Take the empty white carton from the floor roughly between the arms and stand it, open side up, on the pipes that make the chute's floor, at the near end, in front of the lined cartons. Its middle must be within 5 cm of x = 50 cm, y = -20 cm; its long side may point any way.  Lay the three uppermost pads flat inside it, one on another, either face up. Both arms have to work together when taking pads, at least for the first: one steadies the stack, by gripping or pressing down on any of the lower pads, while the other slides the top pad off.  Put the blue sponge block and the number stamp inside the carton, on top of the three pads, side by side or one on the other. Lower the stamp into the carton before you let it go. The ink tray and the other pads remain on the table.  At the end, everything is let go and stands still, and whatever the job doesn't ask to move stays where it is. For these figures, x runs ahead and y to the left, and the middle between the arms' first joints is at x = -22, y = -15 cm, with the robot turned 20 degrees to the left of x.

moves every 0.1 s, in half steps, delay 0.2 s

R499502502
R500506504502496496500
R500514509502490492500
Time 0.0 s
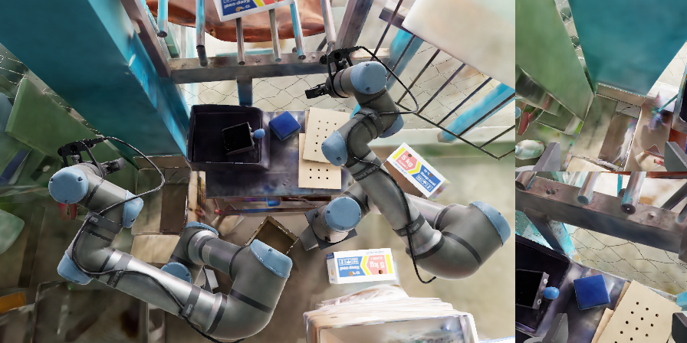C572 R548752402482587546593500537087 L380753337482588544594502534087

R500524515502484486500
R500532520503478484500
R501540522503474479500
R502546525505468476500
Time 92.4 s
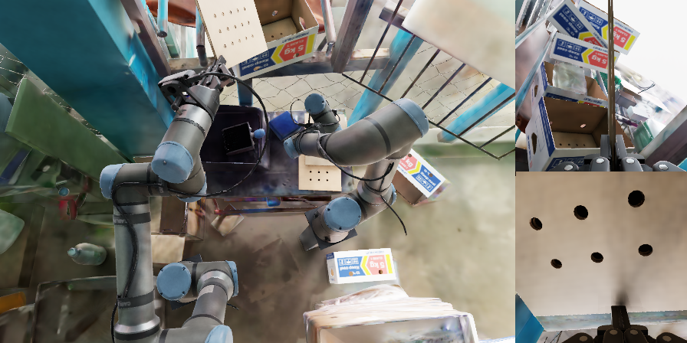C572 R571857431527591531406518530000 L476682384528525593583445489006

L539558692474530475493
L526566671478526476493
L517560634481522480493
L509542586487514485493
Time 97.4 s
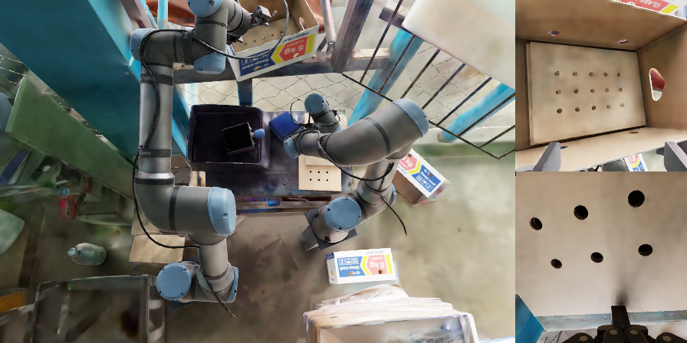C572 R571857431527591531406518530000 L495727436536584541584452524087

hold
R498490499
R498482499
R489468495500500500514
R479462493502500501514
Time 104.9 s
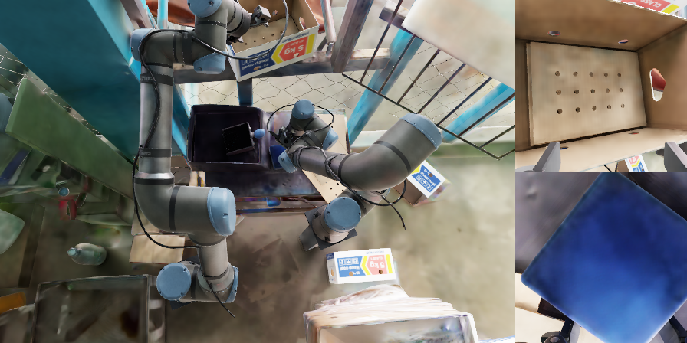C572 R532858388491599489424500565070 L495727436536584541584452524087

R499498478496500505500
R497498474496500505500
R498498466495500506500
R495498467495500506500
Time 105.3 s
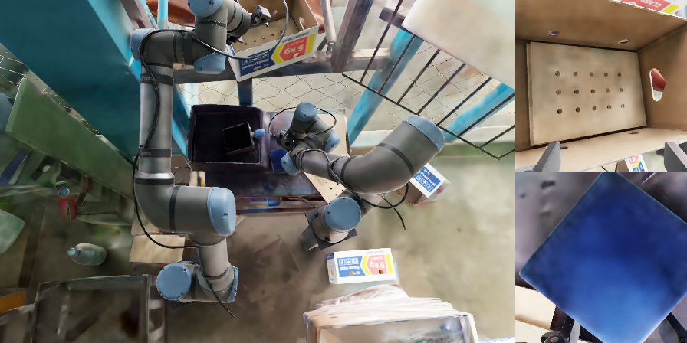C572 R532858384488598486424500565070 L495727436536584541584452524087

R497500468493500506500
R497500468493500506500
R498500471494500504500
R496498470495500506500
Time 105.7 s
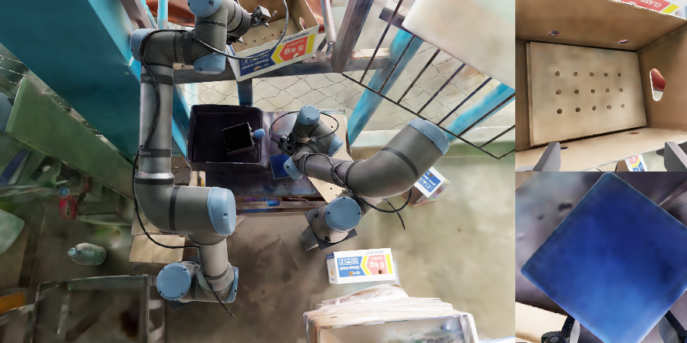C572 R531858378485597482424500565070 L495727436536584541584452524087

R496498470495500506500
R497500468495500506500
R497500468493500506500
R495498467493500506500
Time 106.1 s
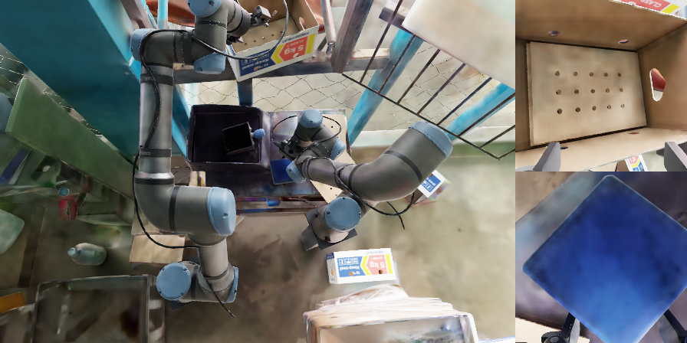C572 R531858372482596479424500565070 L495727436536584541584452524087

R497498468493500506500
R498498471496500505500
R497500474496496505500
R493500477497492503500
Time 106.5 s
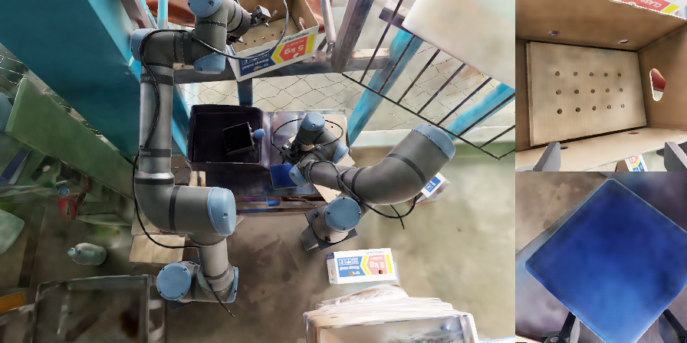C572 R531858366479594475424500565070 L495727436536584541584452524087

R491500481497488503500
R491500481497488503500
R493498481497490503500
R495500482497492503500
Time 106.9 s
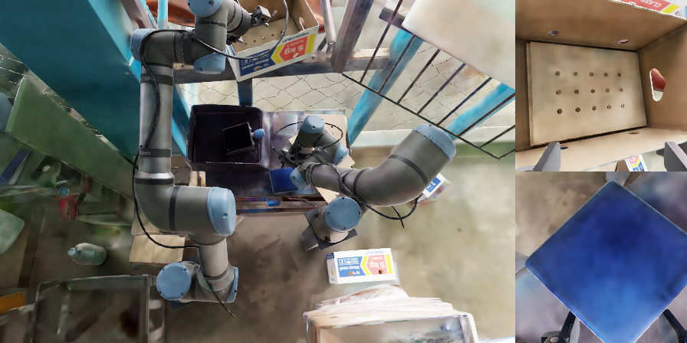C572 R530858362478593471421500561070 L495727436536584541584452524087

R495500487497494501500
R496500489497494501500
R496500489497494501500
R496498489498492504500
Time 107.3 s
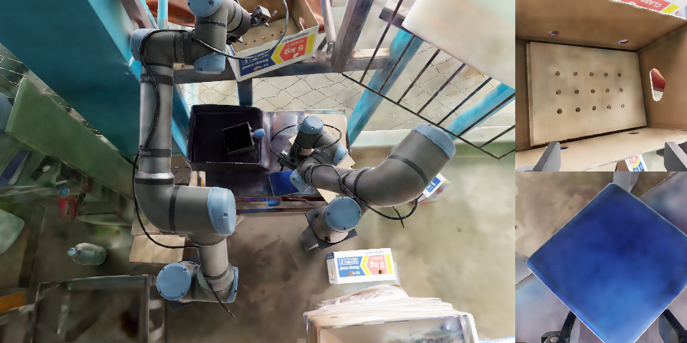C572 R529858359479592468418501557070 L495727436536584541584452524087

R495498491498494504500
R495500491499494502500
R497500492
R497500492497496501500
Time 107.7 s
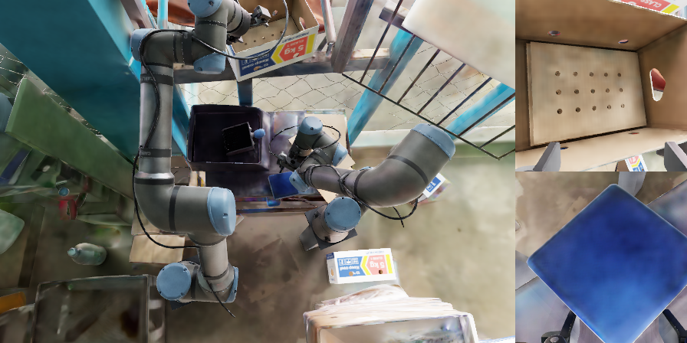C572 R528858357479592467416500554070 L495727436536584541584452524087

R499500493
R496500494499496502500
R498500495
R497500497499496502500
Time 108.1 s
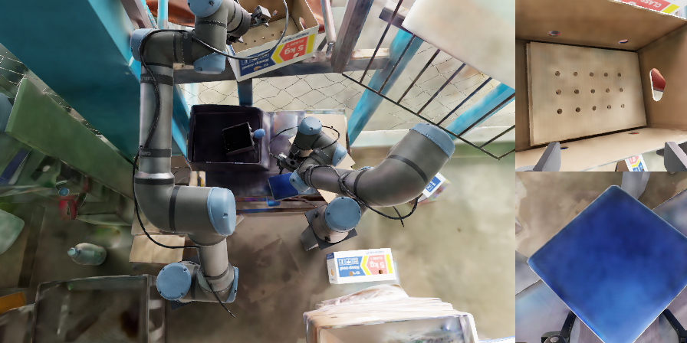C572 R528858356479591465415500552070 L495727436536584541584452524087

R498500495
R496500494497496501500
R498498495
R497498497500496500500
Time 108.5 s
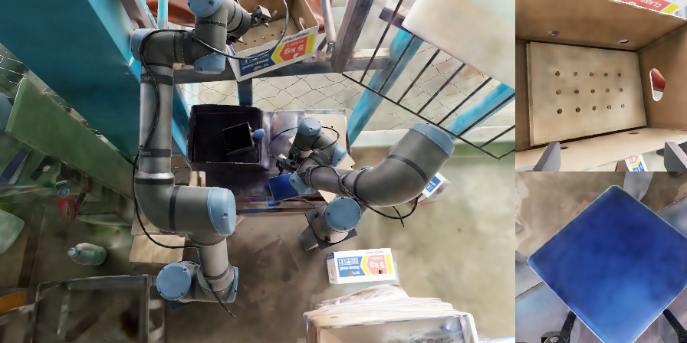C572 R528858355479591464414500550070 L495727436536584541584452524087

R497498497
R496500494499496502500
R498500495
R497500497
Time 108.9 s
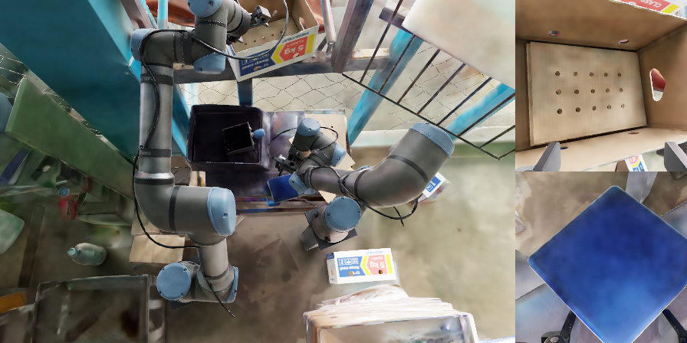C572 R527858354480591464413500549070 L495727436536584541584452524087

hold
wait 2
R506476511
R512452521
R516434532
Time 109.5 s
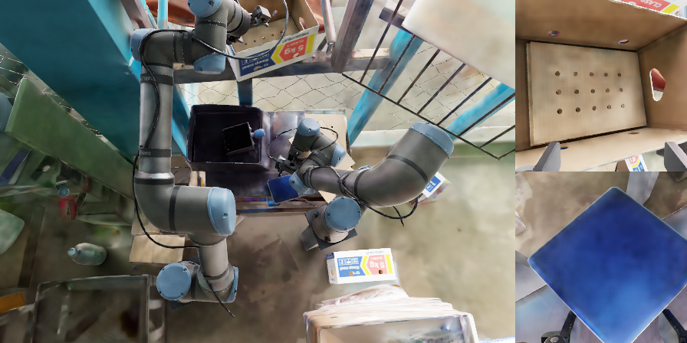C572 R527857354480591463412500548070 L495727436536584541584452524087

R516436532
R515448529500498500475
R513456524500498500475
R512464521500500500460
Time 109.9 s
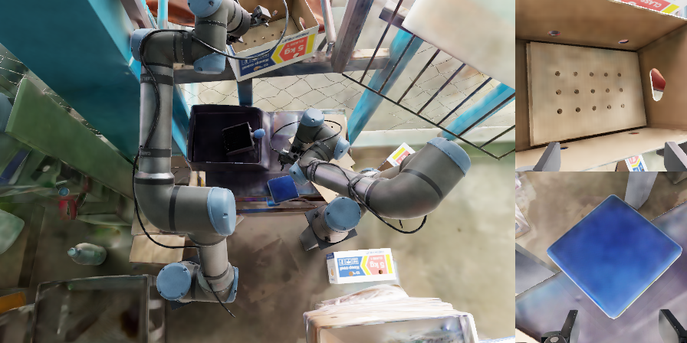C572 R530847359480591463412500548069 L495727436536584541584452524087

R510462522502500501469
R511464523502500501460
R510464520500500500466
R508478512500500500479
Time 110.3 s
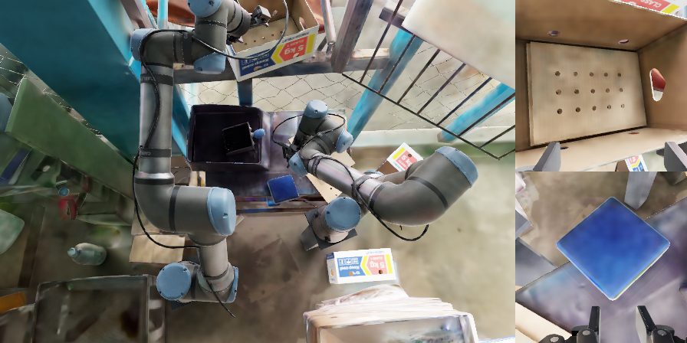C572 R532840362480590463412500548027 L495727436536584541584452524087

R504490506500500500494
hold
hold
hold
